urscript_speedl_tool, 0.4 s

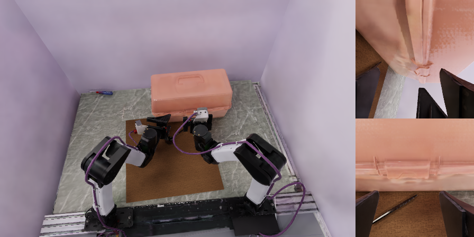R 70 811 529, -9 13 99, 100 -1 9, 80. L -67 836 527, 22 21 95, 5 -98 21, 80. Camera 946, -2 84 55, 100 2 0

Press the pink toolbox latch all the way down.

speedl(in_tool([-0.001, 0.000, 0.001, 0.00, 0.00, 0.00]), a=5) # right
rq_move(16) # right
speedl(in_tool([0.001, -0.001, 0.001, 0.00, 0.00, 0.01]), a=5) # left
rq_move(15) # left
